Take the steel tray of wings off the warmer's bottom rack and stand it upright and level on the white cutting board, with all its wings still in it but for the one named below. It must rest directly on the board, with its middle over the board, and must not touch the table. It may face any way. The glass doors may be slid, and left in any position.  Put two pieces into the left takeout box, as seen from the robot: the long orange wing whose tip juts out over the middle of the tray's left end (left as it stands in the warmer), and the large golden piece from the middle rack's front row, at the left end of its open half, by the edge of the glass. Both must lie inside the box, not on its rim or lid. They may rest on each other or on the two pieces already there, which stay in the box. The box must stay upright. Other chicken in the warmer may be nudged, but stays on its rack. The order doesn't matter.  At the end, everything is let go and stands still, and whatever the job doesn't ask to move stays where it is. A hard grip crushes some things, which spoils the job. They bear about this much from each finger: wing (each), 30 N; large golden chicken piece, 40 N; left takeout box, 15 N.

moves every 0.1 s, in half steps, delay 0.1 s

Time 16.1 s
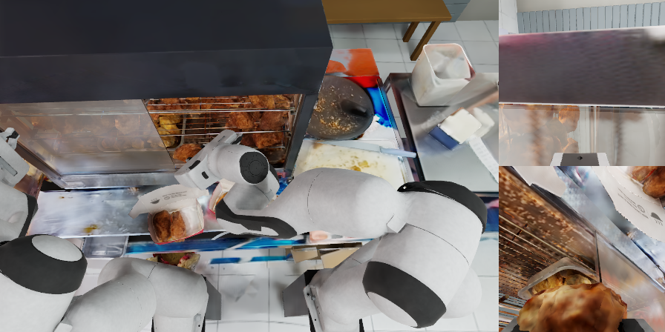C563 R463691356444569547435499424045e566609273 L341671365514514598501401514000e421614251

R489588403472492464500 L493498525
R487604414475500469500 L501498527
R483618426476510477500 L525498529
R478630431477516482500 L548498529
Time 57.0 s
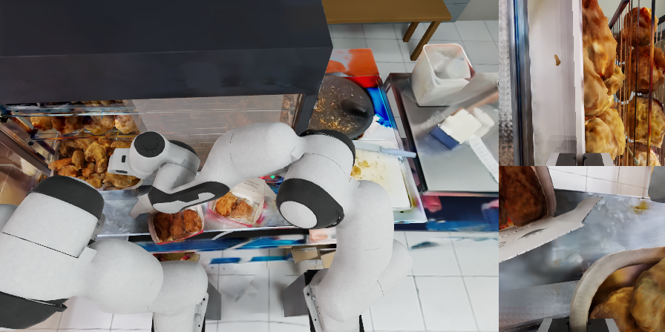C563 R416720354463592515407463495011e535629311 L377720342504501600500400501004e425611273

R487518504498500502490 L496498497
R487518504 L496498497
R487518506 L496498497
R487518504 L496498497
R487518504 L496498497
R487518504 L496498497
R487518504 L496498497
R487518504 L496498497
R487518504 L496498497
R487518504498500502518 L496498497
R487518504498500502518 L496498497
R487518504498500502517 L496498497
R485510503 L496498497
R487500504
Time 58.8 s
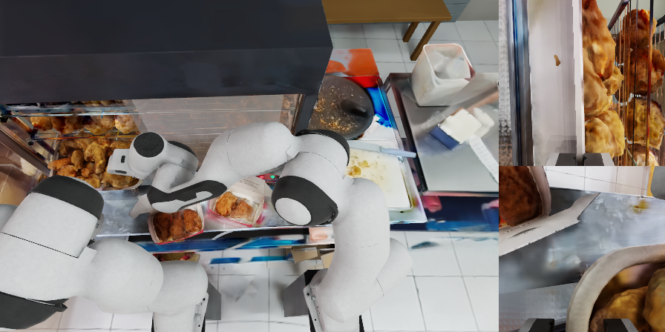C563 R413722355462592514407463496029e533631313 L376720341503501600500400501004e425611273

R519470495
R519480497
R517490497
R515500497
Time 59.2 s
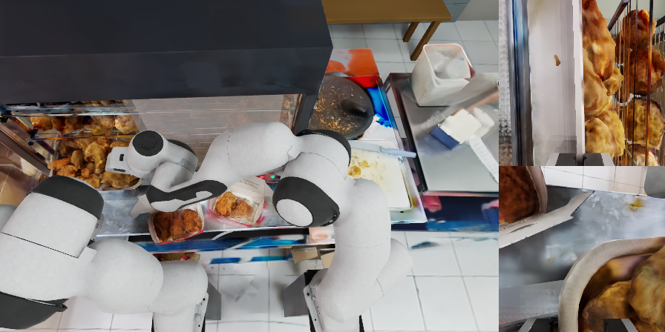C563 R413720355462591515408462496029e533630313 L376720341503501600500400501004e425611273

R513508498
R513508498
R511512498
R508514499
R508512499
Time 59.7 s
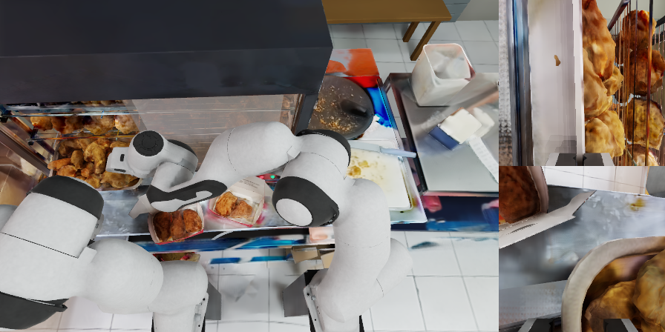C563 R413721356462591515408462496029e533630313 L376720341503501600500400501004e425611273

R506508499
R506504499
R504500499
R504500499
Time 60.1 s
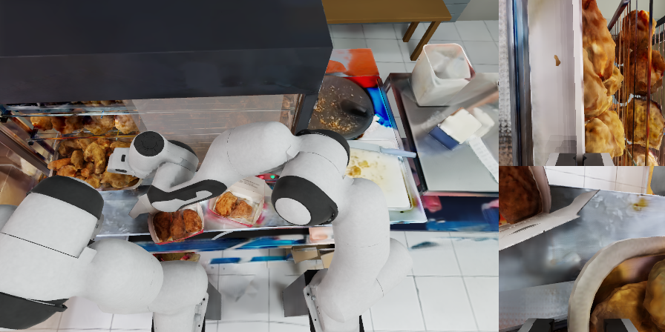C563 R414722356463592515407463496029e533631313 L376720341503501600500400501004e425611273

R504500499
R504500499
R504500499
R504500499
R505500497
R505500497
R505500497
R504500499
R504498499
R504498499
R504498499
R504498499
R504496499
R502496500
R502496500
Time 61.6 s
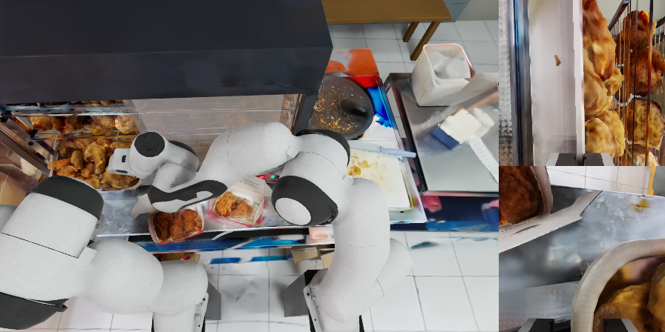C563 R414723356463592515407463496029e533631313 L376720341503501600500400501004e425611273

hold
hold
hold
hold
R500500500500500500471
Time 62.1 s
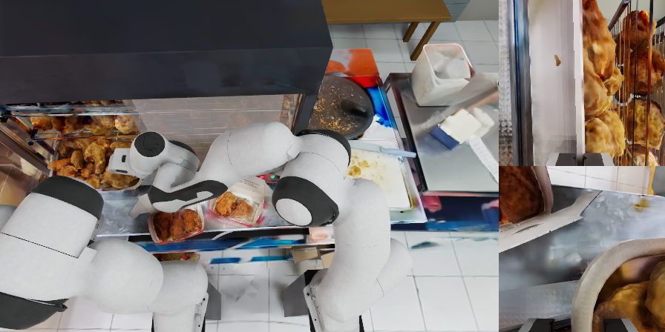C563 R414722356463592515407463495029e533630313 L376720341503501600500400501004e425611273

R500500500500500500471
R500502500500500498488
R502502500498502498490
R502502500498502498490
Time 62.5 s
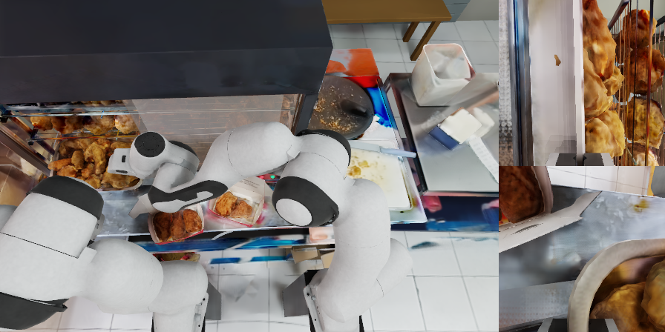C563 R414722355462591515407463495010e533630313 L377720341503501600500400501004e425611273

R502502500498502498490
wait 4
L500500502500498500526
L500502502500498500526
L498502500500498500522
L498506500
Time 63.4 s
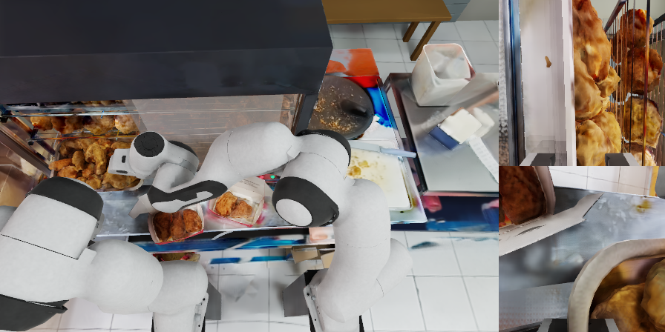C563 R415722355464592514407464495010e533630313 L377719341503499600500400499030e425611273

R495496503 L498508498
R495496503 L498510498
R495496503 L498508498
R495496503 L498510498
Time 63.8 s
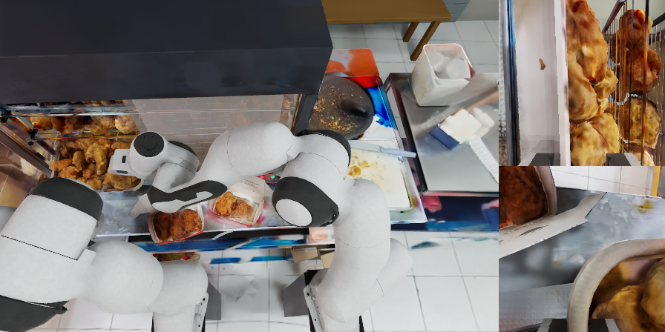C563 R415723355464592514407464495010e533630313 L377719341503499600500400499030e425611273

R495496503 L500508498
R495496503 L500508498
R495496503 L502506500
R495496503 L489502492498500502500
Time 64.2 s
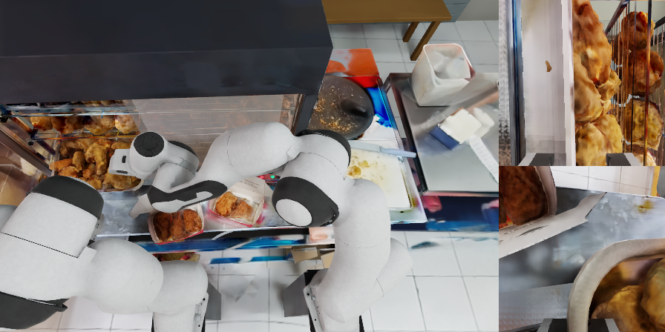C563 R415723355464592514407464495010e533630313 L376719341502500600499400500030e425611273

R495496503 L479500484496502501500
R495496503 L464492473486504510500
R495496503 L454486465478506518500
R495496503 L450474462463510534500
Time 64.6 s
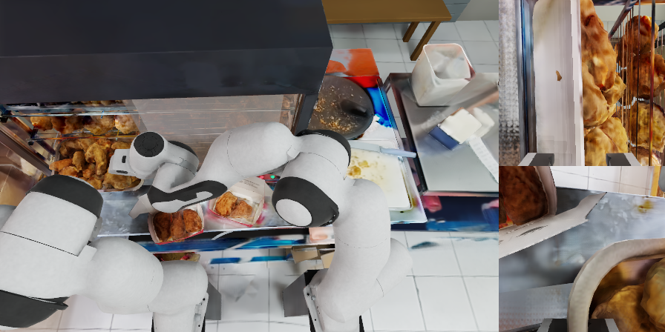C563 R415723355464592514407464495010e533630313 L374721339503505600501400505030e425611271

R495496503 L452458465457510547500
R495496503 L455440467448512562500
R495496503 L458428472444512571500
R495496503 L458424472440516574500
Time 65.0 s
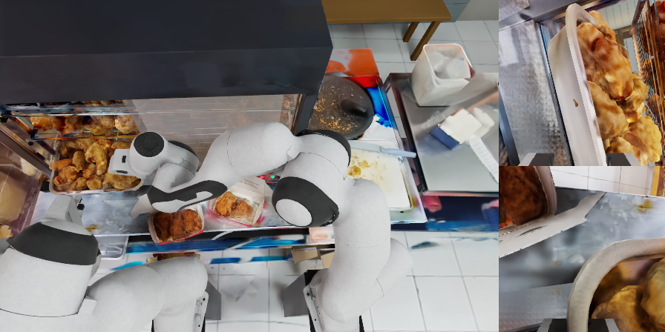C563 R415723355464592514407464496010e533630313 L368722334506532594525408530030e430611253

R496496501 L460430472435516576500
R496496501 L456440474434522571500
R498496500 L450446475433524567500
L437454480430532558494
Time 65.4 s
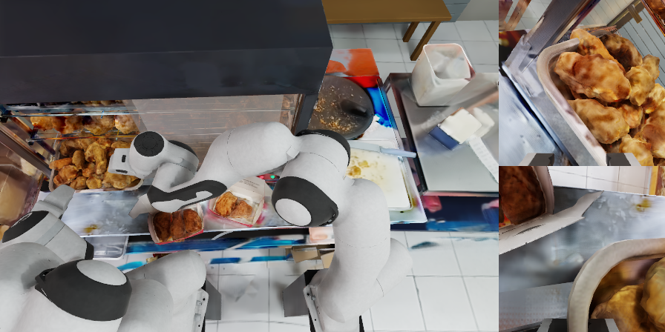C563 R414723356464592514407464496010e533631313 L363714330500562578560437550030e441613243

L423456486428536552494
L403458497427544542500
L387464506425550531500
L385476518432552514500
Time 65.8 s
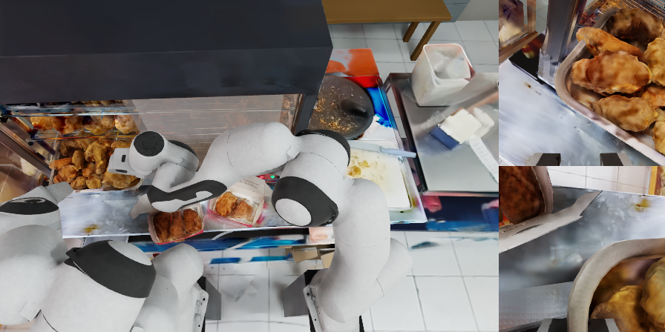C563 R414722356463592515407463496010e533631313 L355709327496585552583474549023e446611250

L384484526438550503500
L395492532455544492500
L406498536470540484500
L424504539490536476500
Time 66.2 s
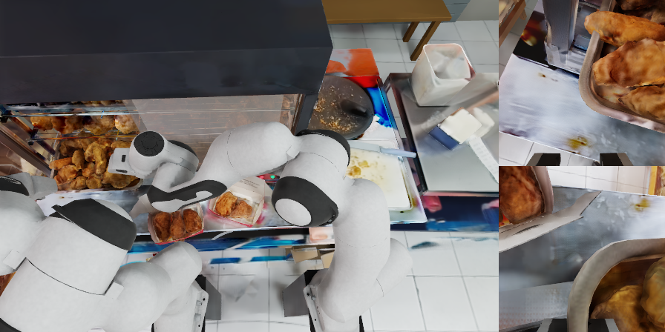C563 R414722356463592515407463496010e533631313 L344708330507596528594485530023e437609265

L438508538504530468500
L452512538519522461500
L462514540531514455500
L468514539535510454500
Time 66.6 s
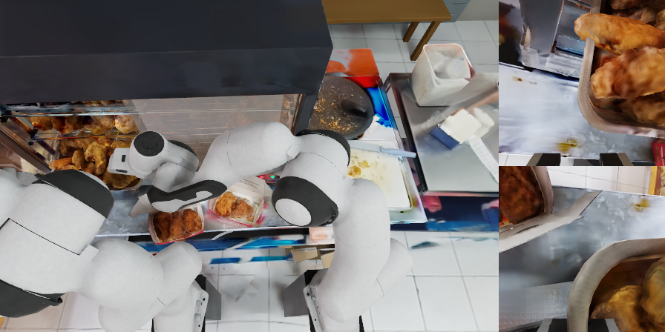C563 R414722356463592515407463496010e533631313 L340712335529591528592465516023e424612278

L471514537537510454500
L470508531529508465500
L469504525523506474500
L470494517513504486500
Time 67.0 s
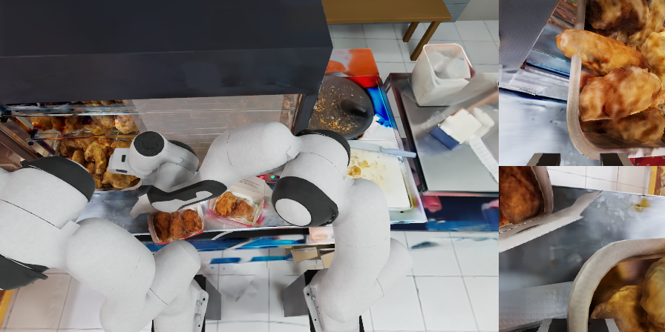C563 R414722356463592515407463496010e533631313 L340716340552575541581442505023e413617286

L474486511507504495500
L476480508
L479478506
L481478505
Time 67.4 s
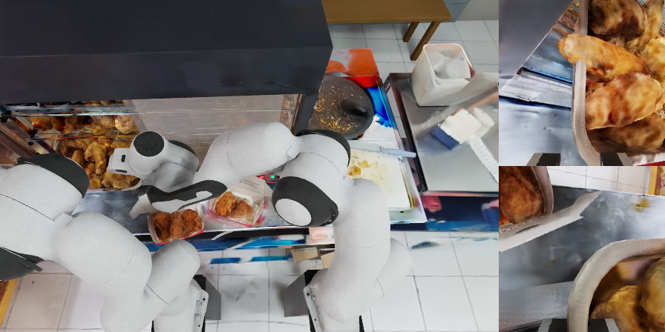C563 R414722356463592515407463496010e533631313 L339717341556571543578437502023e409620289

L481480503
L484484501
L490490500
L496498499
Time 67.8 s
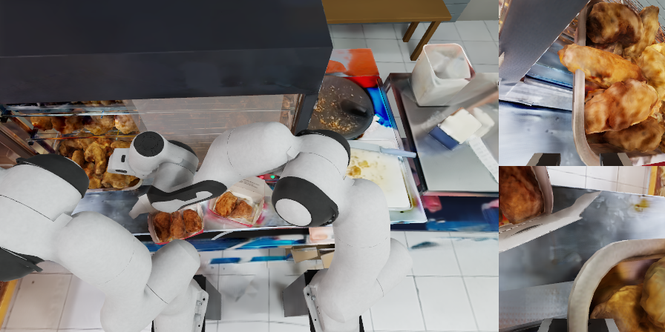C563 R414722355463592515407463496010e533630313 L337715342555571543579438501023e409620289

hold
L502504500
hold
hold
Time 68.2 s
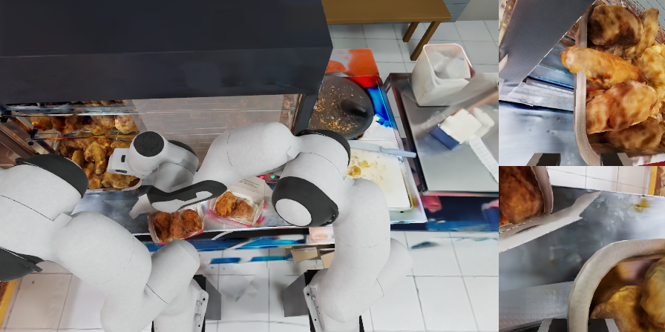C563 R414722355463592515407463496010e533630313 L337715341555571544579438501023e409620289

hold
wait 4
L500502512502500490505
L500504524504500480505
L497510540508500467500
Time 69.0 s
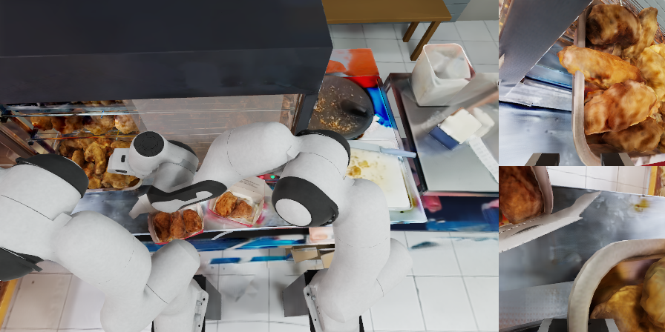C563 R414722355463592515407463496010e533630313 L337715342557570543578437500025e408621290

L493516552508498457500
L489520559507498452500
L487522561505498450500
L492522555501498460500
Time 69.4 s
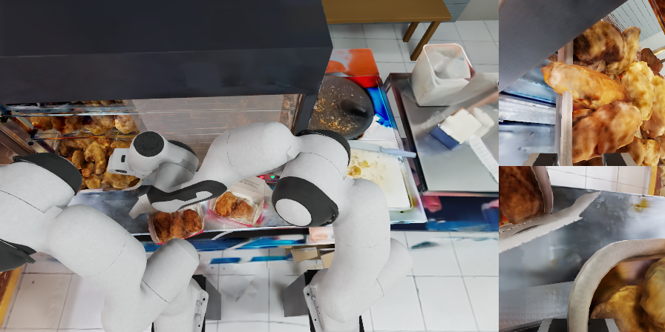C563 R414722355463592515407463496010e533630313 L339715348570555546564423494026e401627294

L495520548500498467500
L496512534498496479500
L502506525496496487500
L507502520497496493500
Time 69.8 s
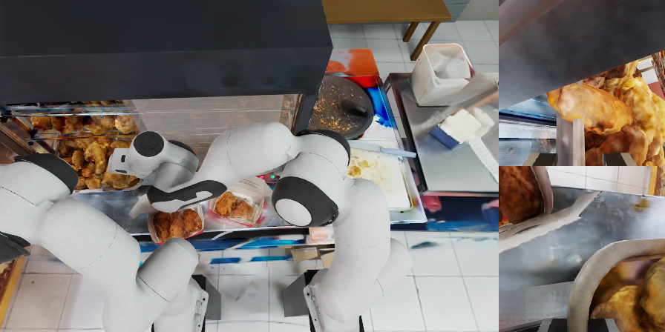C563 R414722355463592515407463496010e533630313 L339719354577543547552415492026e394634298

L508498514497496495500
L510498514497494495500
L512502514497494495500
L514502513494494497500
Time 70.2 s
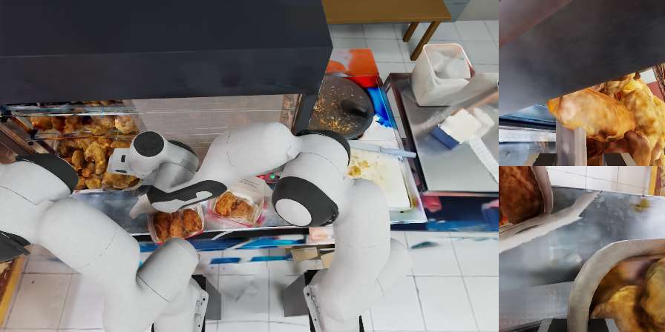C563 R414722355463592515407463496010e533630313 L340720356578542547551415492026e393635299

L518506513494494497500
L519508516494494497500
L518508513494494497500
L514506513494494497500
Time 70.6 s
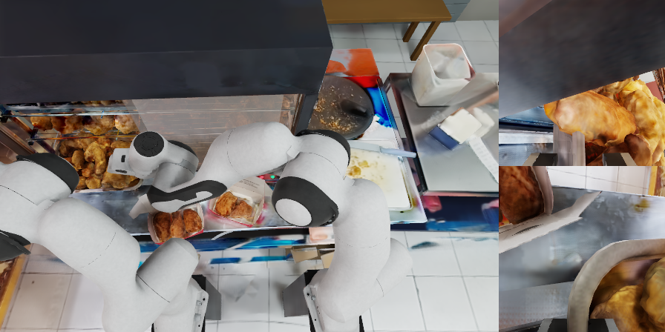C563 R414722355463592515407463496010e533630313 L341720357579541546550414491026e393635299

L510504510494492499500
L506504509494492499500
L507504507494492499500
L507504507494492499500
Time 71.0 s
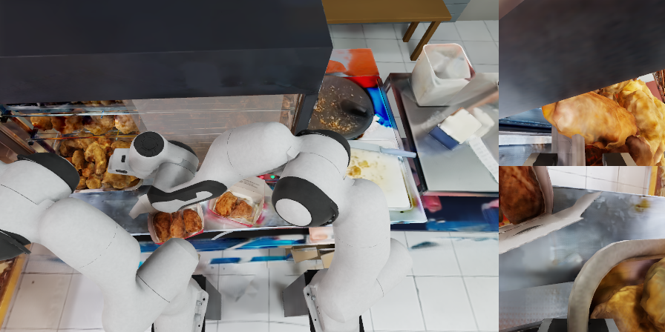C563 R414722355463592515407463496010e533630313 L342720357579541546550414491026e394635299

L507504507496494501500
L505500505498494502500
L502496500
L500494498
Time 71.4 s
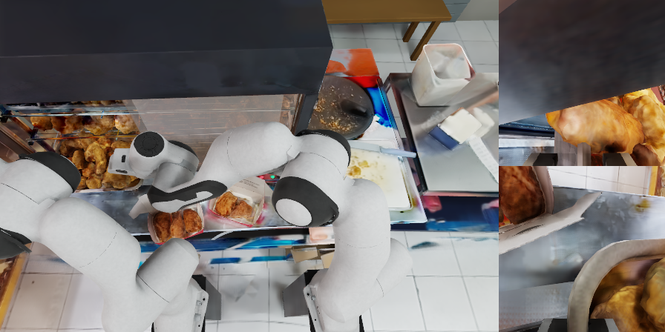C563 R414722355463592515407463496010e533630313 L343721359578541547549413494026e394635300

L499494496
L500496498
hold
hold
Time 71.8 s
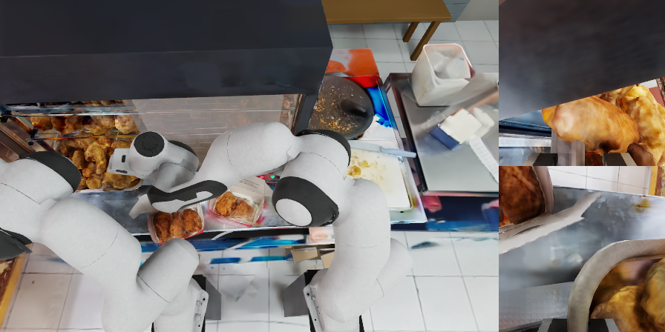C563 R414722355463592515407463496010e533630313 L343720358577542548550414495026e395634299

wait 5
L498504500
L500508500
L500508500500502500473
L500508500500502500473
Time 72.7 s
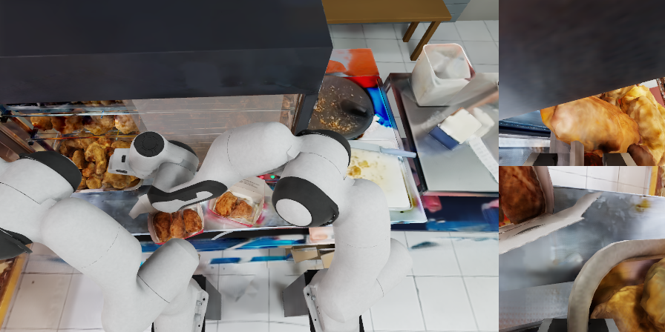C563 R414722355463592515407464496010e533630313 L343721358577542548550414495019e395633299

L500506500500502500488
L500504500500502500493
L500504500500502500493
L500504500500502500493
L500504500
L500504500
L500504500501502508493
L500506500499502516493
L500506500499502528493
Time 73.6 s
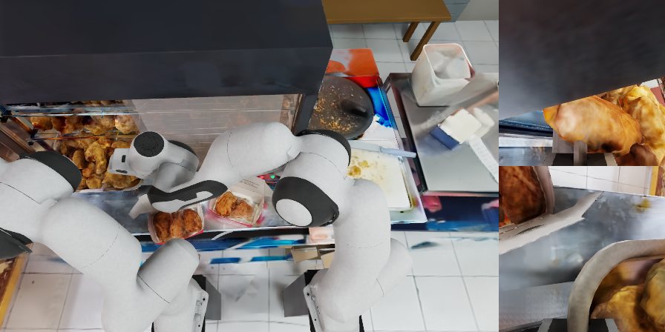C563 R414722355463592515407464495010e533630313 L343721358577542548551414495007e396633299

L498506500499500538493
L499504496498500546492
L499504494497498548492
L499504496499498549492
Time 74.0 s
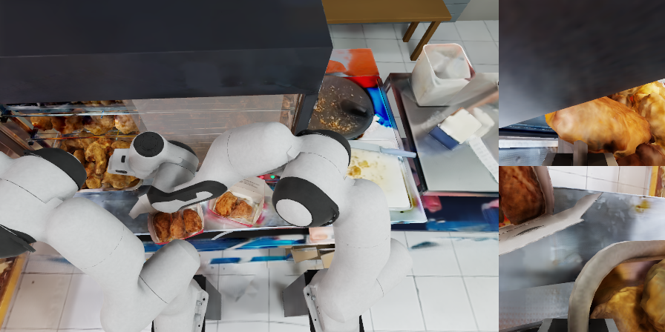C563 R414722355463592515407464495010e533630313 L342721359570553547562422495008e400630299

L499504496499498549492
L499502494500498543492
L499502494499500536491
L501502494501500527491
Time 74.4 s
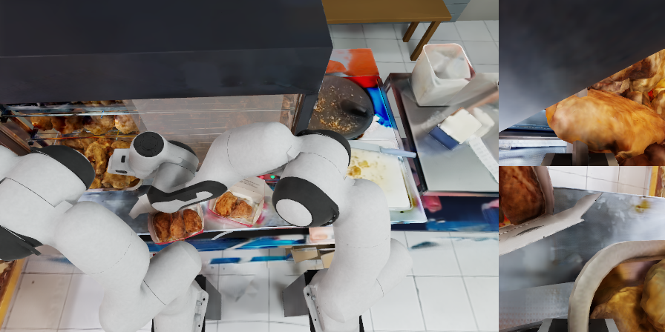C563 R414722355463592515407464495010e533630313 L342721359558566548576435497009e407624297

L501502494501502518491
L501502494500502512491
L501502494500502510491
L501502494501502508491
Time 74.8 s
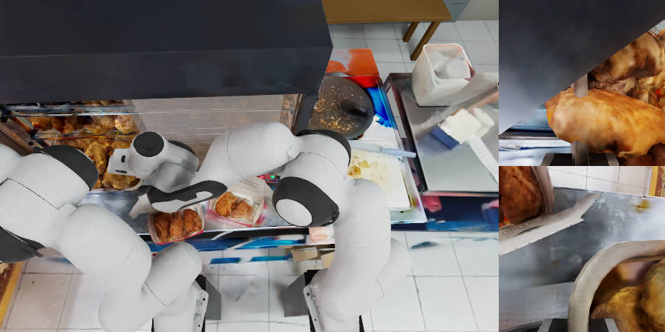C563 R414722355463592515407464495010e533630313 L342721359554569548580440497009e409622296

L501502494501502508491
L501502494501502506491
L501500496
L501500496
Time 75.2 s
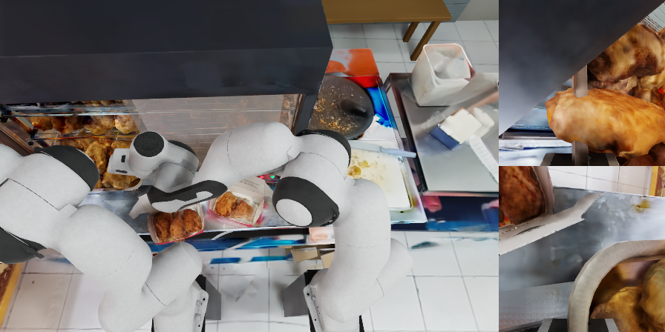C563 R414722355463592515407464495010e533630313 L342722359552571548581442497009e410622295

L501500496
L501500496
L501500496
R499492492498500502490 L500488488496502499491
R499482484496500501490 L502478478494502501491
R506468469494496501490 L506464454492498501491
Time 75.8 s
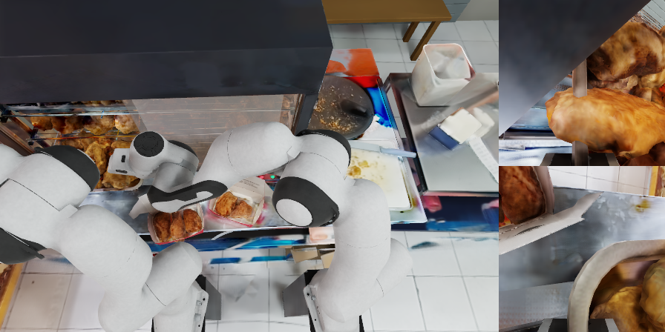C563 R414722355463592515407464496010e534630313 L342722358551571548582443497009e410621295

R512454457492492501490 L515452431492492499491
R523442451494488501490 L524440415492486497490
R531436451498486502490 L533430408497482495490
R535438454500486500490 L537426419501480496490
